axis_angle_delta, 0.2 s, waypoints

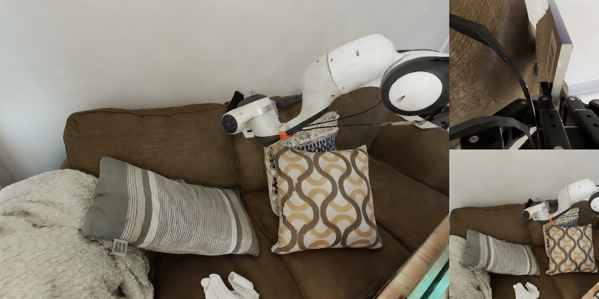R 819 36 564, 47 -86 -18, -17 -30 94, 10. Camera 144 674 947, 69 -45 -57, -51 -86 5

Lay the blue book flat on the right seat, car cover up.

position: -1.3 -0.3 6.3; rotation: 0.62 0.43 0.66 0.7; gripper: 0.0
